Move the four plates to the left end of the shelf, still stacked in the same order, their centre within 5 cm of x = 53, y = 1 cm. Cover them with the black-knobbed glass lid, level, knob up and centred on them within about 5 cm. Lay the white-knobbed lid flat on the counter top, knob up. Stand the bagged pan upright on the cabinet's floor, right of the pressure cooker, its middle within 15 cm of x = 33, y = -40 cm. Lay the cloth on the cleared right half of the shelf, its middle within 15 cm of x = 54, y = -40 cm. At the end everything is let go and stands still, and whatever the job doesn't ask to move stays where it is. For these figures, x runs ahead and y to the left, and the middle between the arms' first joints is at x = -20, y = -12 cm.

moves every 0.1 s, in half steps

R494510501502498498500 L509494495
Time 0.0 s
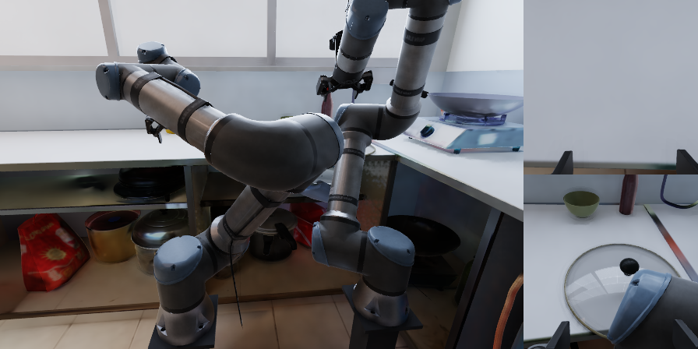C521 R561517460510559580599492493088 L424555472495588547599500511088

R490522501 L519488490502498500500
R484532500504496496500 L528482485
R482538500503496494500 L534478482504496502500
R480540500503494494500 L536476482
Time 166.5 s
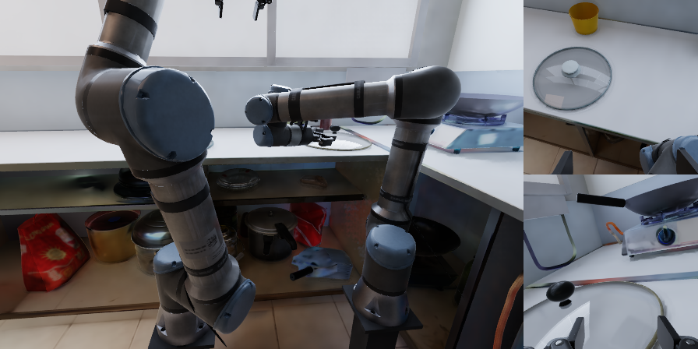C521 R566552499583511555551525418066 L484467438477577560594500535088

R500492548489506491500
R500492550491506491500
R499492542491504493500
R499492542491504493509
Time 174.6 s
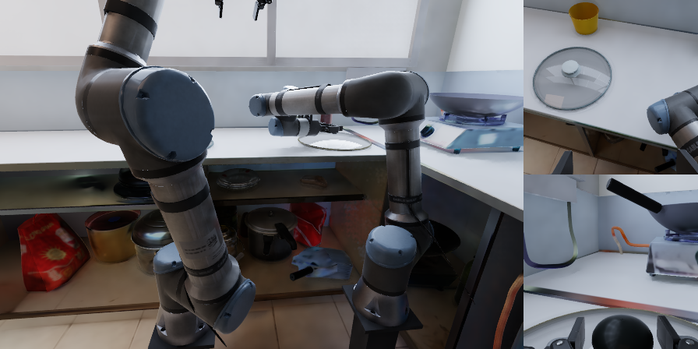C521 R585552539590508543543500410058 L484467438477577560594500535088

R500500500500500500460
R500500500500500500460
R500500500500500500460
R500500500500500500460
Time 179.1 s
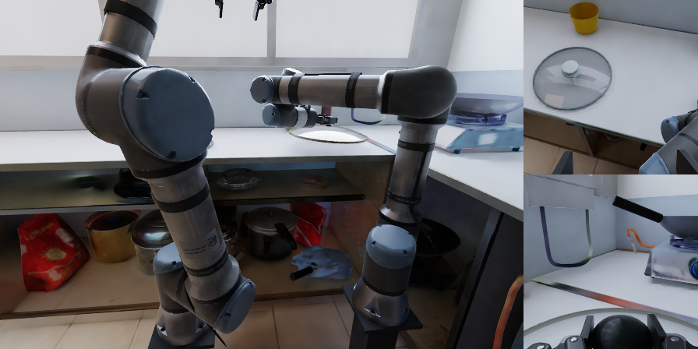C521 R572541518581513558558500419050 L484467438477577560594500535088

R480494468498492502490
R478494466498490502490
R478494464498490502490
R476492463498490502490
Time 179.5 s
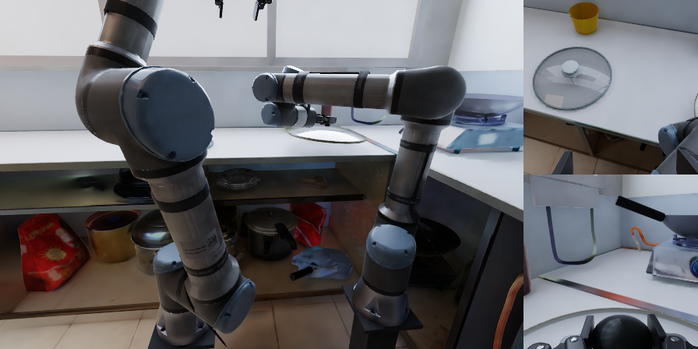C521 R570540514578514561561500421050 L484467438477577560594500535088

R475492461498490502490
R473492459498488500490
R473492459498488500490
R473492459498488500490
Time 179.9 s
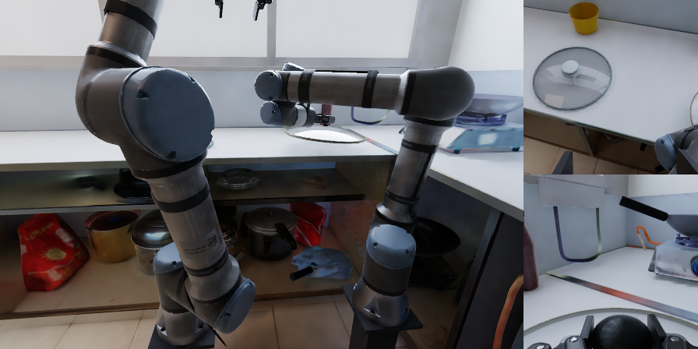C521 R567539509575515564565500424050 L484467438477577560594500535088

R480494468498490500490
R480494468498492502490
R480494466498490502490
R478494464498490502490
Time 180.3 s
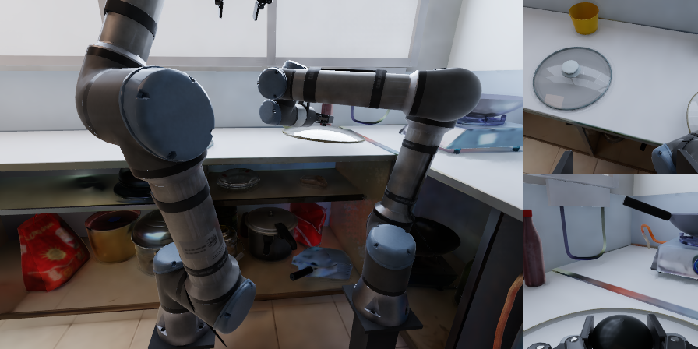C521 R564538506573516567567500426050 L484467438477577560594500535088

R475494461498490502490
R473494461498488502490
R473494459498488502490
R473494459496488500490
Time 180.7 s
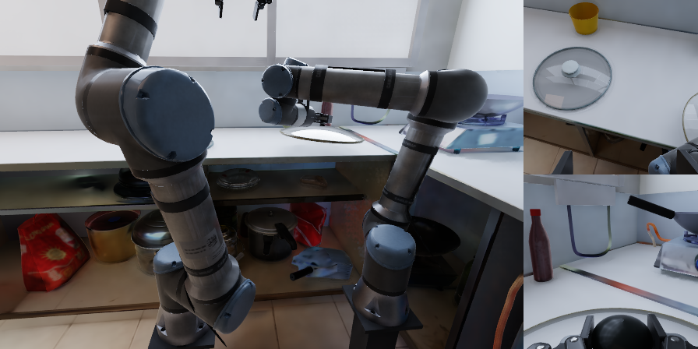C521 R561537500569518570571501430050 L484467438477577560594500535088

R473494459496488500490
R480494468498492500490
R480496468498492500490
R480496466498492500490
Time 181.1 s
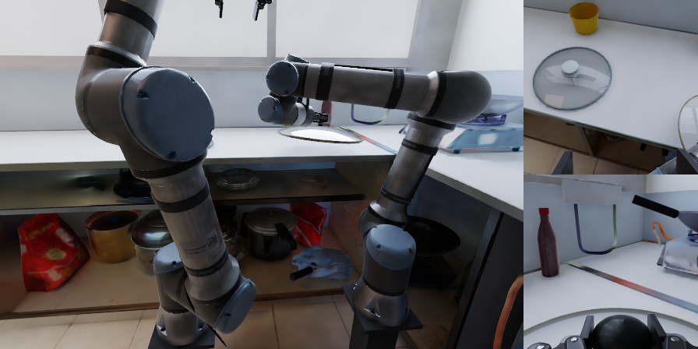C521 R558537496566519573574500433050 L484467438477577560594500535088

R478496464498490502490
R475496461496488502490
R473496459496488502490
R473496459496488502490
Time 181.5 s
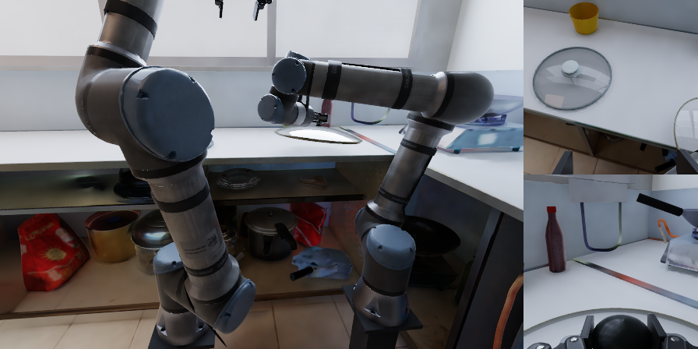C521 R556536492563520575577500436050 L484467438477577560594500535088

R473496459496488500490
R473494459498488500490
R480496468498490500490
R480496468498490500490
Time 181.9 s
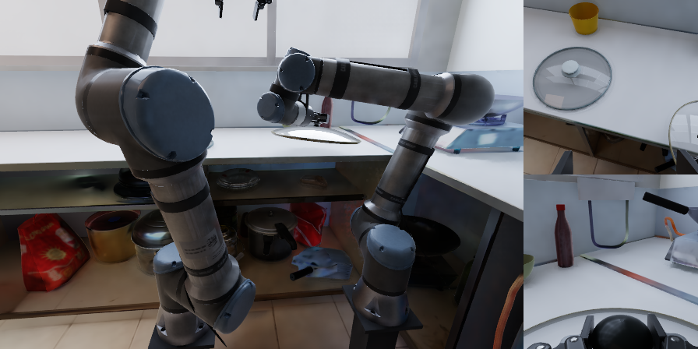C521 R553536487559521578580500440050 L484467438477577560594500535088

R480498466498490500490
R478498464498490500490
R475498461498490502490
R473498459496490502490
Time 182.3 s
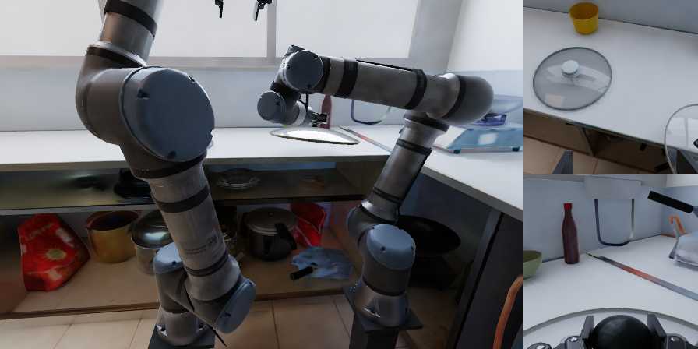C521 R550536483555523580582500443050 L484467438477577560594500535088

R473496459496488502490
R473496459496488502490
R473496459496488500490
R480496468498490500490
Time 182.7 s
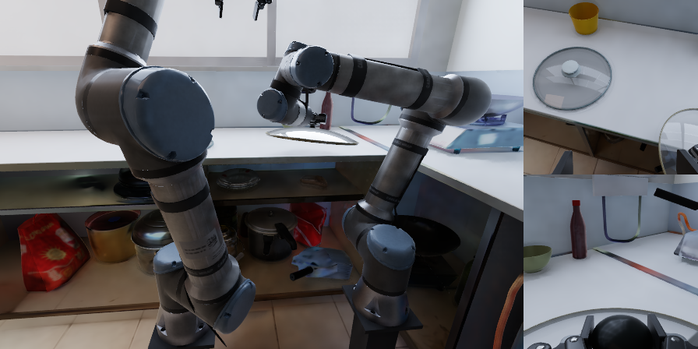C521 R546535478551524583585500447050 L484467438477577560594500535088

R478498468498490500490
R478498466498490500490
R476498465496490500490
R475498461496490500490
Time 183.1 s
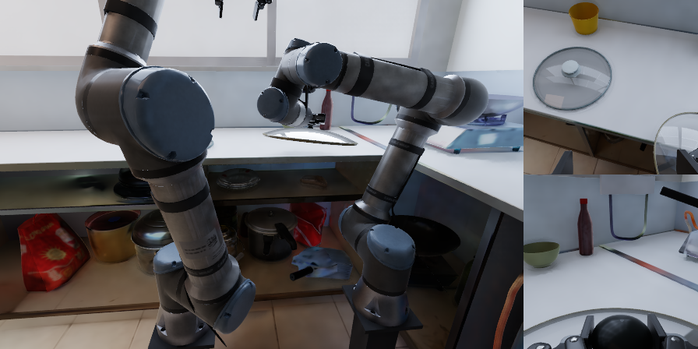C521 R544535474547525584587500451050 L484467438477577560594500535088

R475498459496490502490
R473498459496488502490
R473498457496488502490
R473498457496488502490
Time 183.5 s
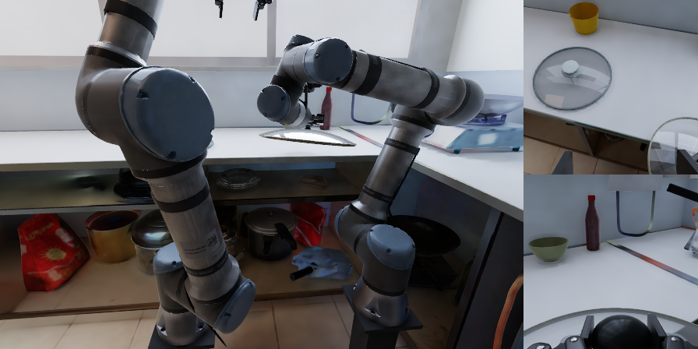C521 R541535469544527586589500455050 L484467438477577560594500535088

R480498468498490500490
R480498468498490500490
R478500466498490500490
R476500465496490500490
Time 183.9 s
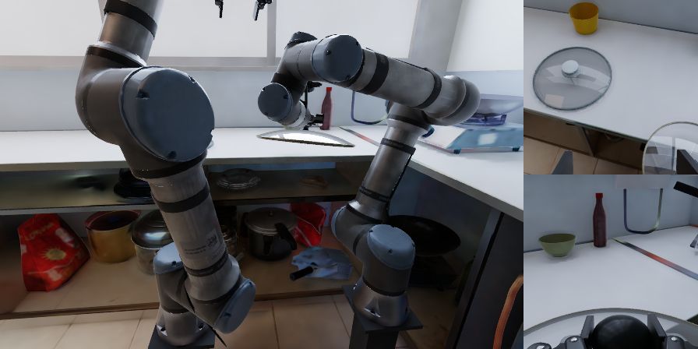C521 R538535465539528588591500459050 L484467438477577560594500535088

R475500461496490500490
R473500459496488500490
R473500459496488502490
R473500457496488502490
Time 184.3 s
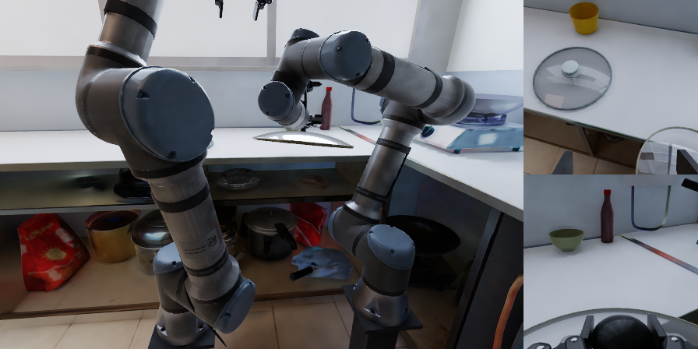C521 R535535460535530589593500463050 L484467438477577560594500535088

R473500457496488502490
R478498466496490500490
R478500466496490500490
R478500466496490500490
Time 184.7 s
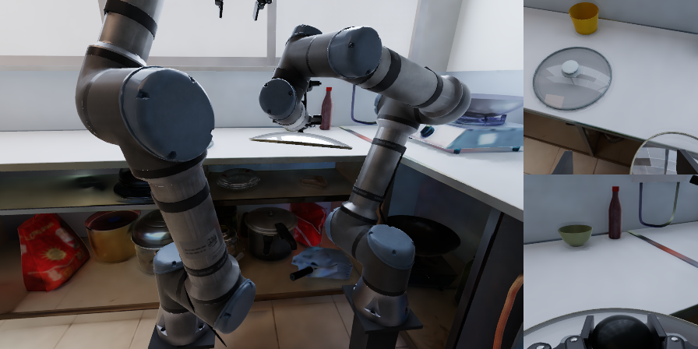C521 R532535455531532590595500468050 L484467438477577560594500535088

R476502465496490500490
R473502461496488500490
R473502459496488500490
R471502457496488500490
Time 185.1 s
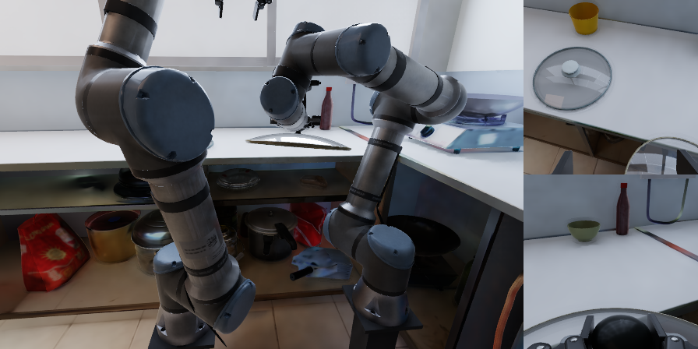C521 R529536451526533591596500472050 L484467438477577560594500535088

R471502457496488500490
R473502459496488500490
R474508463496488500490
R472516465496486500490
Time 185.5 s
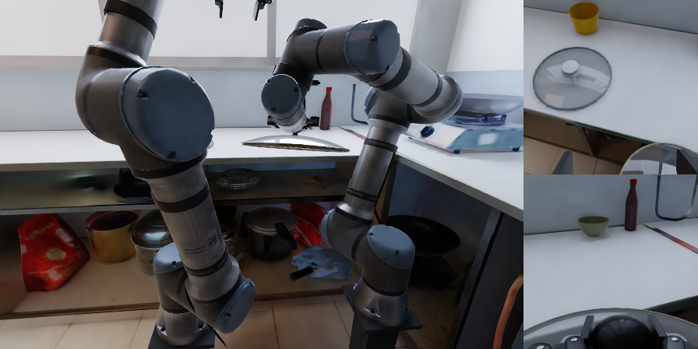C521 R526536446522535591597500477050 L484467438477577560594500535088

R472522467496484500490
R472526469496484500490
R472528469496484500490
R470528469496484500490
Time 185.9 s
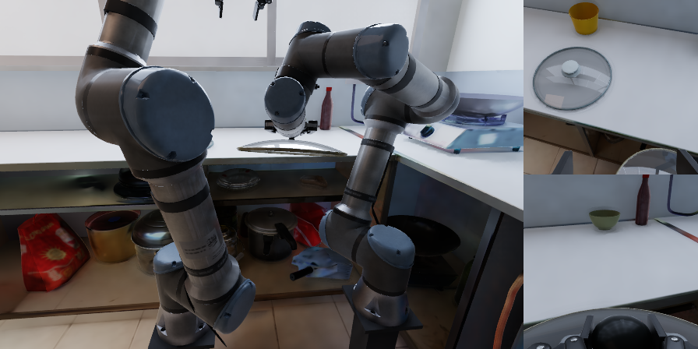C521 R523539443516537592598500482050 L484467438477577560594500535088

R475524475496486500490
R476528481498486500490
R478534486498486500490
R479538490498486500490
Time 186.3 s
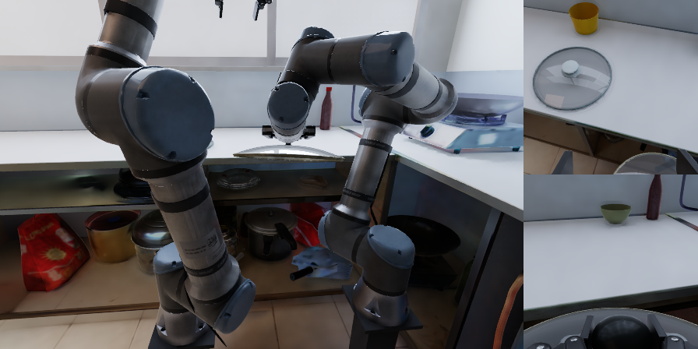C521 R520543440510538592599500489050 L484467438477577560594500535088

R479542492498486500490
R477544495498486500490
R477546497498484500490
R477546497498484500490
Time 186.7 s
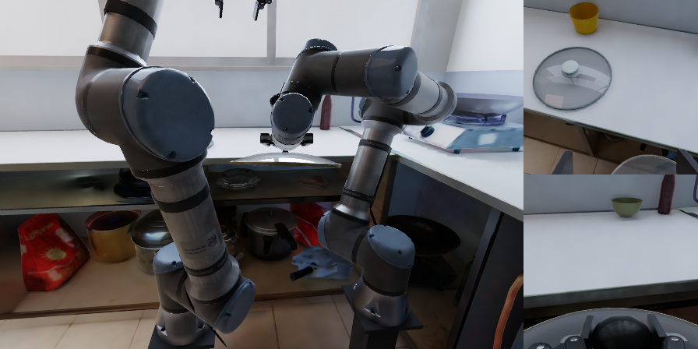C521 R518548439505539592600500495050 L484467438477577560594500535088

R481538496498486500490
R482538502498488500490
R483536508500488500490
R483538514500488500490
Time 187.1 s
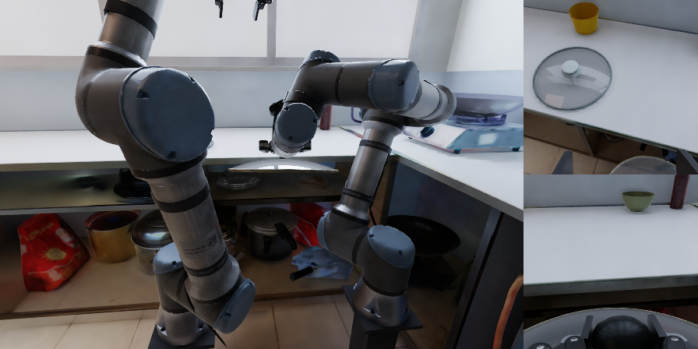C521 R515553439499540592600501500050 L484467438477577560594500535088

R482540518500488500490
R482540520500488498490
R482542522502488498490
R480542522502488500490
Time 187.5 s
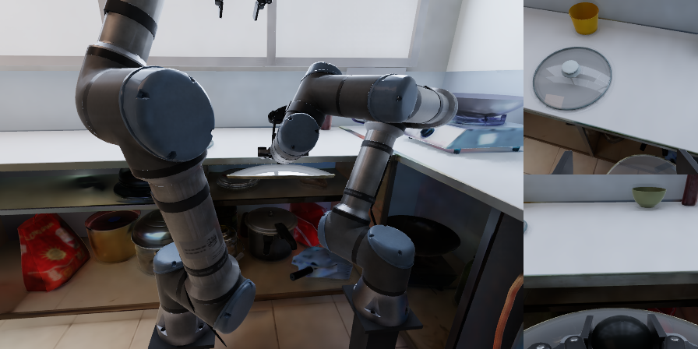C521 R513557442495540592600500505050 L484467438477577560594500535088

R484534518502490500490
R484532522502492500490
R487530524502492500490
R485530530502492500490
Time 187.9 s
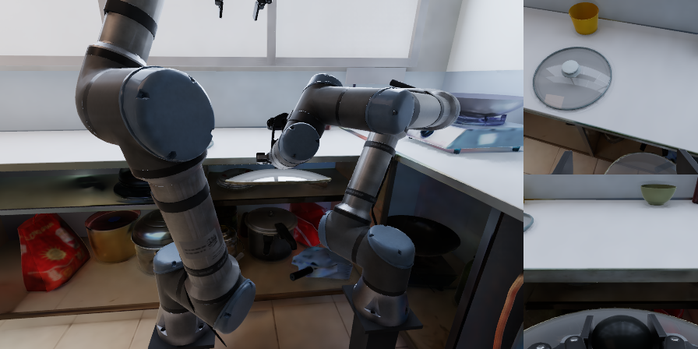C521 R512562444491539592600500509050 L484467438477577560594500535088

R486530532502492500490
R486530534502492500490
R486530534502492500490
R486532536504492500490
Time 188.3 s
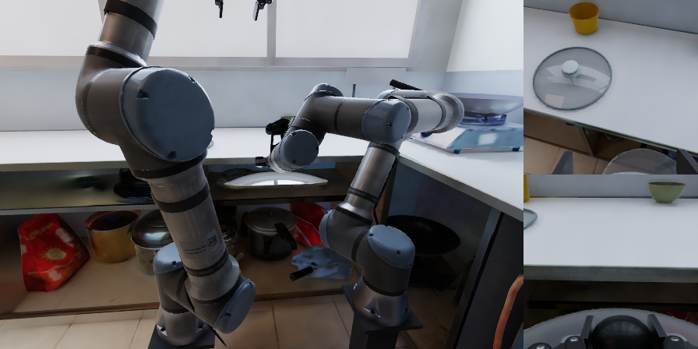C521 R510565448488539591599500513050 L484467438477577560594500535088

R484532536504492500490
R487524528504494500490
R487524528502494500490
R487524530502492502490
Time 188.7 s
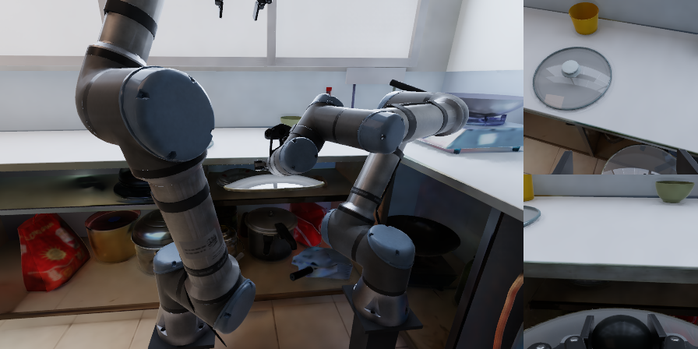C521 R508569452486538592599500515050 L484467438477577560594500535088

R488528532502492502490
R486530534502492502490
R486530536504492500490
R486530536504492500490
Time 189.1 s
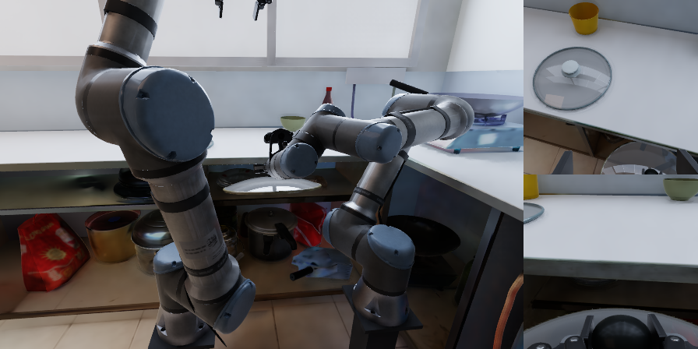C521 R507572456482537591598500519050 L484467438477577560594500535088

R486530536504492500490
R486530536504492500490
R487524530502494502490
R487524530502494502490
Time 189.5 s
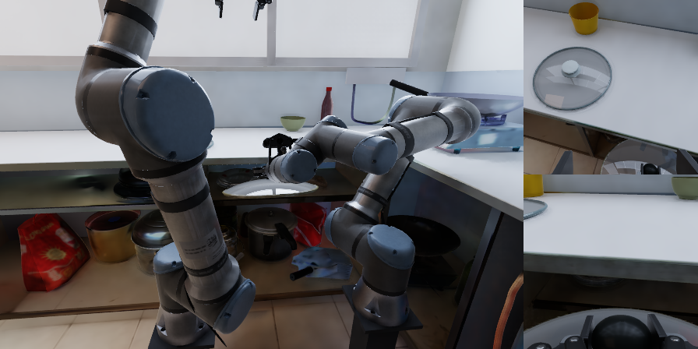C521 R505576460480536591598500522050 L484467438477577560594500535088

R487524530502492502490
R486526532504492502490
R486528534504492500490
R486528536504492500490
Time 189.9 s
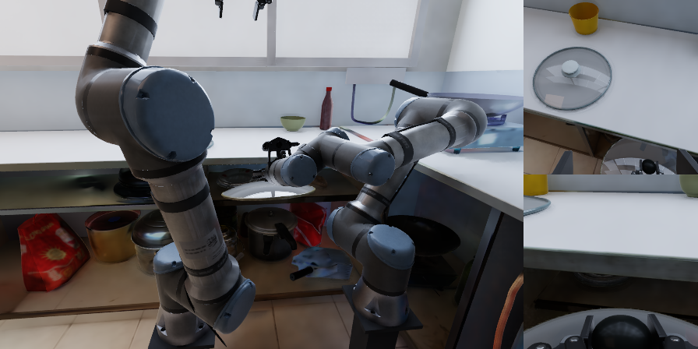C521 R504579463477535591597500525050 L484467438477577560594500535088

R486528536504492500490
R486528536504492502490
R486528538504492502490
R489522529504494502490
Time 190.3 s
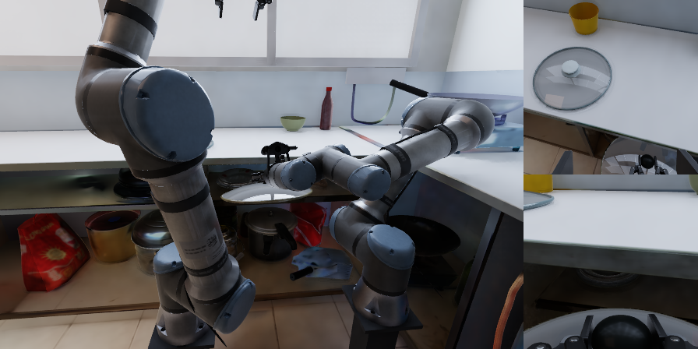C521 R502583467473534590596500528050 L484467438477577560594500535088

R489522529504494502490
R490522531504494502490
R488524534506494501490
R488526536506494501490
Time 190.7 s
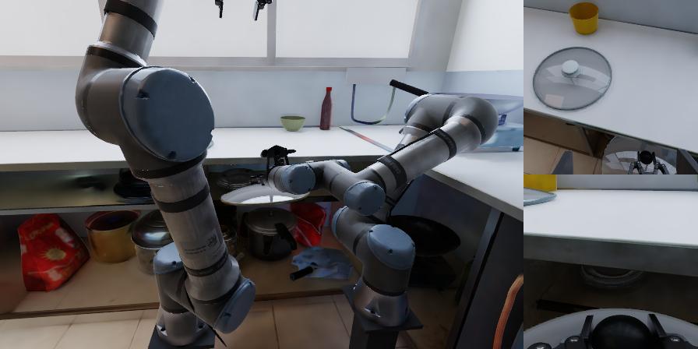C521 R500586471471532590595500531050 L484467438477577560594500535088

R488526538508494503490
R488528538508494503490
R488528540508494503490
R492520531506496501490
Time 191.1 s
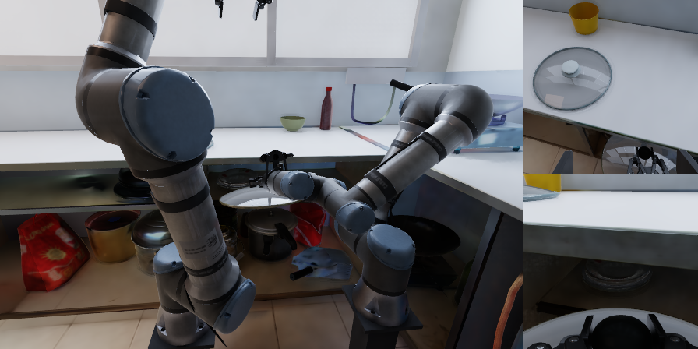C521 R499590475468529590594500533050 L484467438477577560594500535088

R492520531508498503490
R492520531510498503490
R490522533513498505490
R488524538513498505490
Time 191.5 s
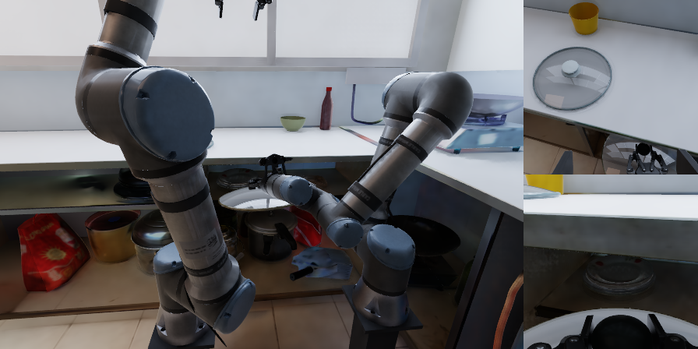C521 R497592479466525591594500535050 L484467438477577560594500535088

R488526540515498504490
R490524539513500505490
R490524539517500506490
R488524540519502508490
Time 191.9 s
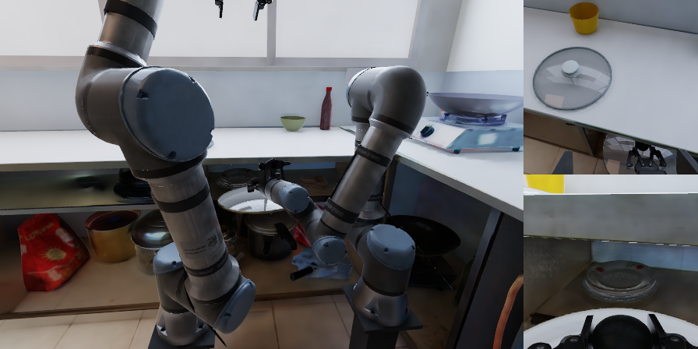C521 R495595483465519592594500535050 L484467438477577560594500535088

R486524540521502508490
R489524542523504509490
R490522539523504507490
R490522539523504507490
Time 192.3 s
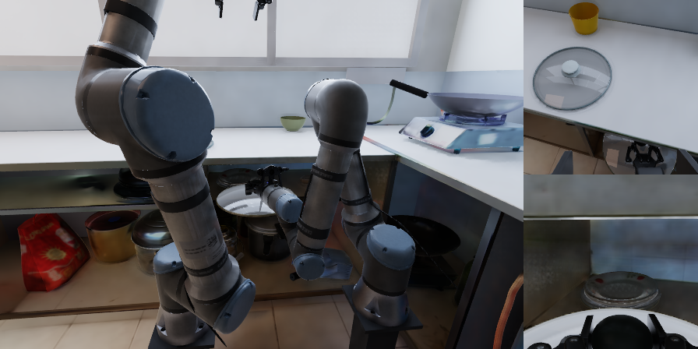C521 R493597488466510593594500535050 L484467438477577560594500535088

R491520541523506507490
R489520542523506507490
R487520544523506507490
R488518540521504508490
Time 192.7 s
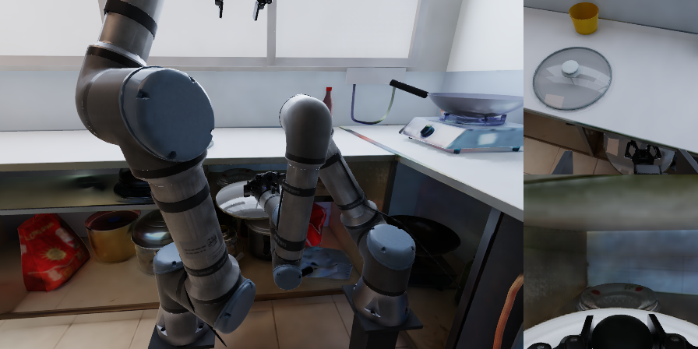C521 R492599493468500595595500532050 L484467438477577560594500535088

R486516540519504506490
R487512542517502506490
R487510544515502504490
R485508546513502505490
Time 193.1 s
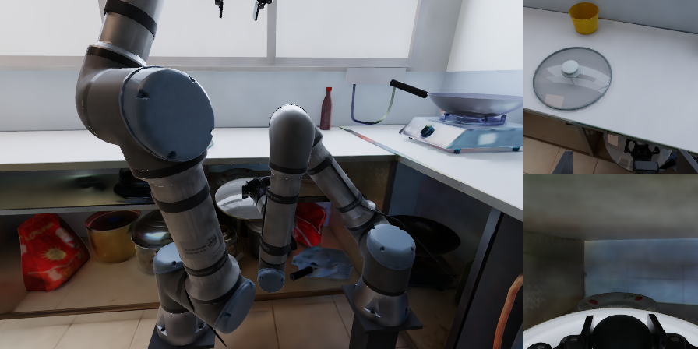C521 R490601498469492595595500531050 L484467438477577560594500535088

R485508546510502503490
R485508548510502503490
R488506538508502503490
R488504538506502501490
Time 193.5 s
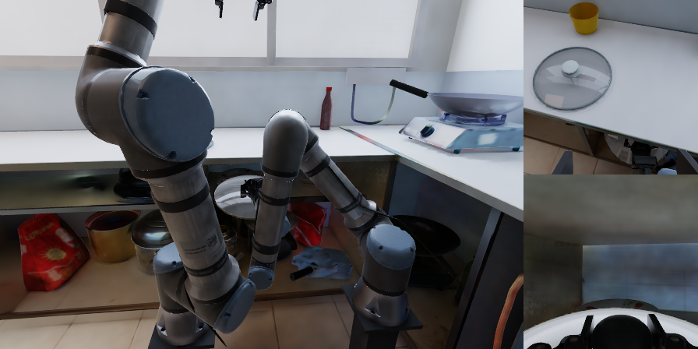C521 R489601503470488595595500530050 L484467438477577560594500535088

R486504538
R487502542
R485502544
R483502546502500500490
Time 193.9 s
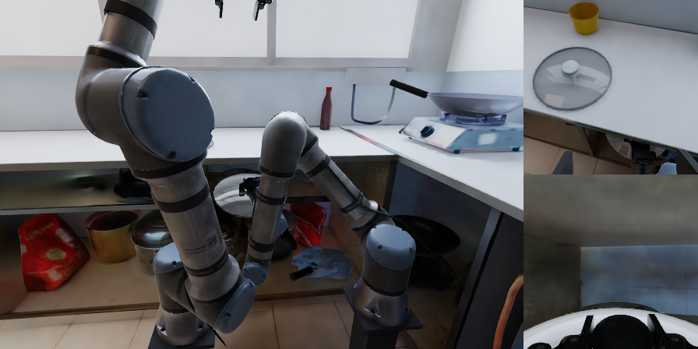C521 R487602508470487595595500530050 L484467438477577560594500535088

R483502548
R483504548
R485504546502500502490
R485502546
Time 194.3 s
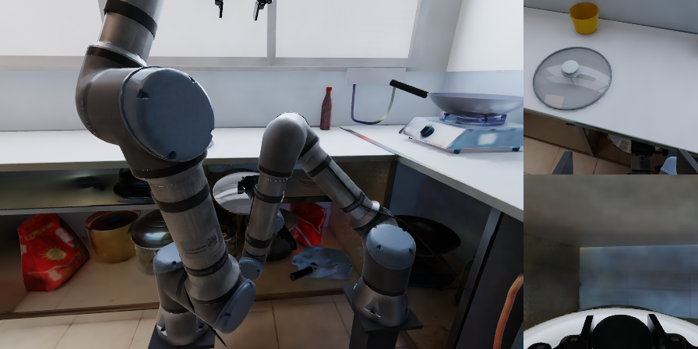C521 R485602513470486594595500530050 L484467438477577560594500535088

R485502546
R485502548
R485502548
R483502548
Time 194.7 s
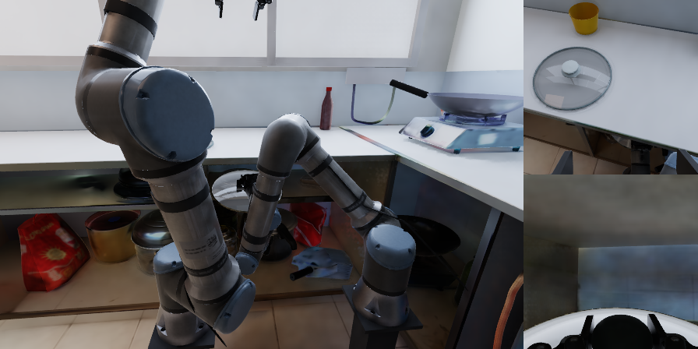C521 R484602519471485594595500530050 L484467438477577560594500535088

R483502548
R483502548
R483502548
R488502540
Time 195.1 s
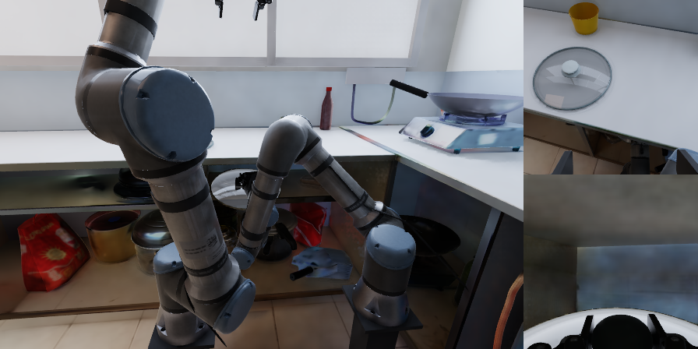C521 R482602524471485594595500530050 L484467438477577560594500535088

R488502540
R488502540
R487500544
R485500546
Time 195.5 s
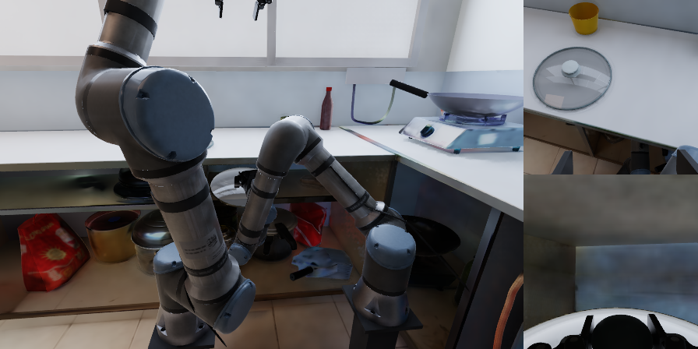C521 R481602529471485594595500530050 L484467438477577560594500535088

R485500548
R483502548
R483502548
R483502548
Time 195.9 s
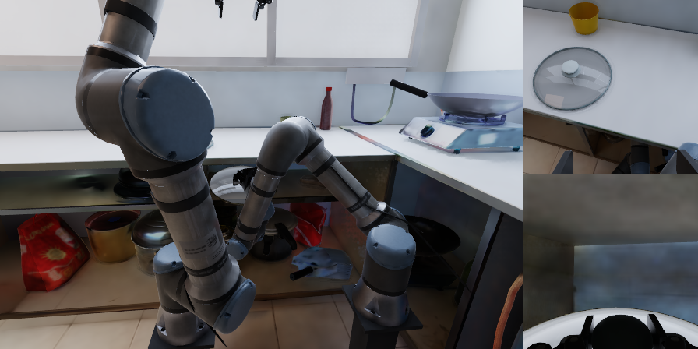C521 R479602535471485594595500530050 L484467438477577560594500535088

R488502540
R488502540498500498490
R488502540
R487502542
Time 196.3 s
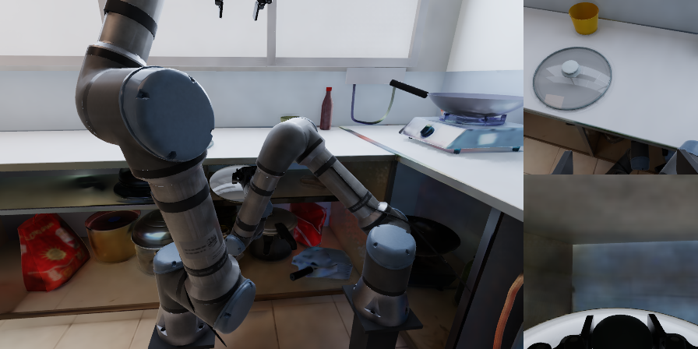C521 R477602539470486595595500530050 L484467438477577560594500535088

R485502546496500498490
R485502548
R485502548
R485500548496500498490
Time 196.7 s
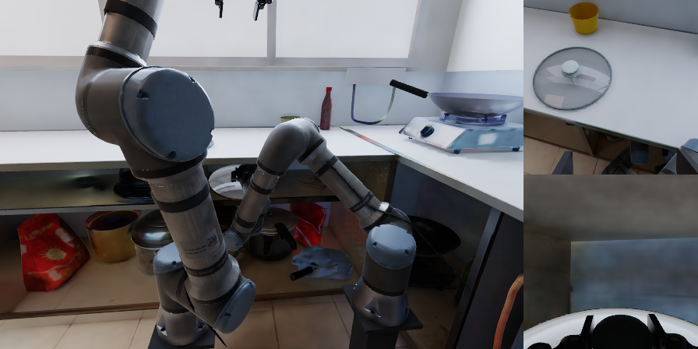C521 R476602545470488595595500530050 L484467438477577560594500535088

R483500548
R486500540
R486504540496500498490
R488506540494500499490
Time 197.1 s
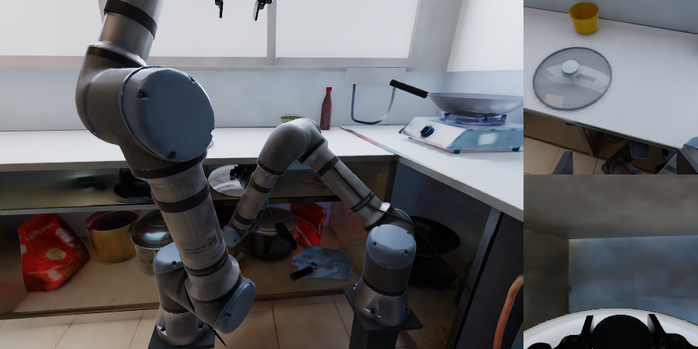C521 R474602550470489595595500530050 L484467438477577560594500535088

R487508542494500499490
R487508542494500499490
R489508542494500499490
R488508540494500499490
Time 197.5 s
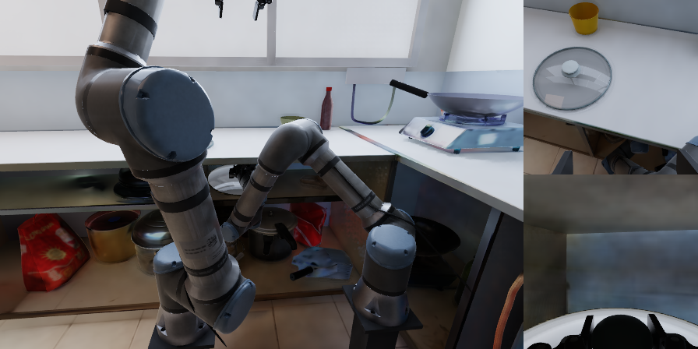C521 R473602554470491595595500530050 L484467438477577560594500535088

R490506535494500499490
R490506533494500499490
R491506529
R491506527496500498490
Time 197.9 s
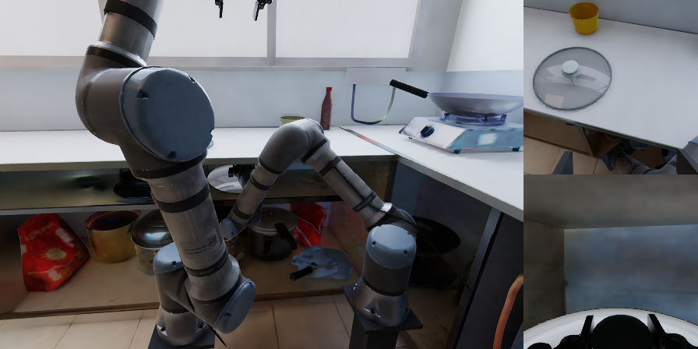C521 R471603558470494595595500530050 L484467438477577560594500535088

R493506525
R494504521496500498490
R494504519
R496506517496500498490
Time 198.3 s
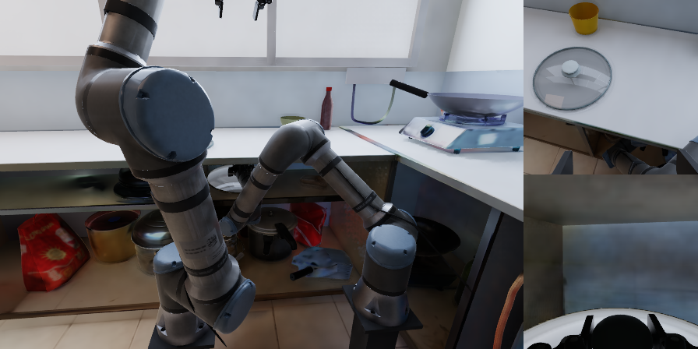C521 R470604561470496595595500530050 L484467438477577560594500535088

R496506515494500499490
R497508512494500499490
R497508510494500499490
R497504510
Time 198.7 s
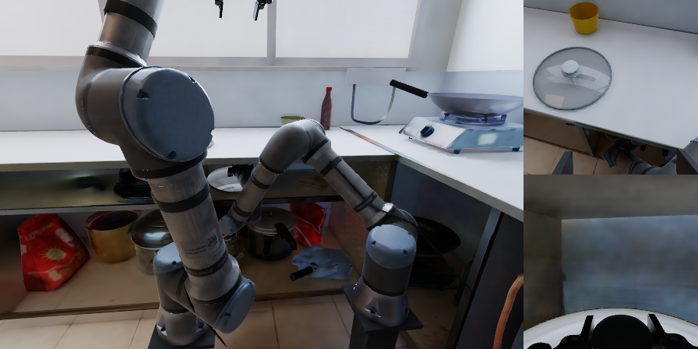C521 R470605562470499595596500530050 L484467438477577560594500535088

R497502508496500498490
R497502508
R497502508496500498490
R499502508
